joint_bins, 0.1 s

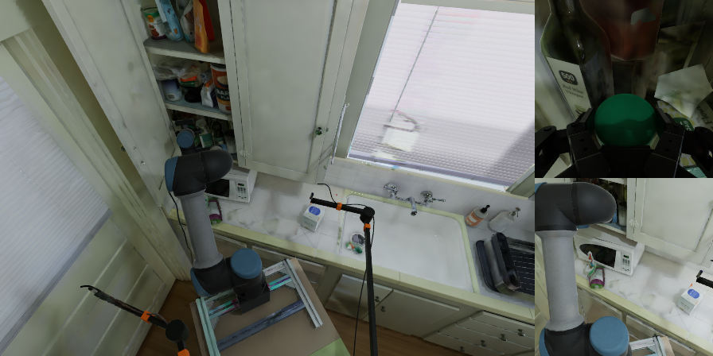R joints -187 -51 86 -187 -94 2, 859 14 485, 86 -17 -48, -20 -98 0, 63. Camera -411 96 1433, 60 -27 -75, -41 -91 0

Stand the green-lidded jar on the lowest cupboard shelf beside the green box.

128 128 127 128 128 128 71
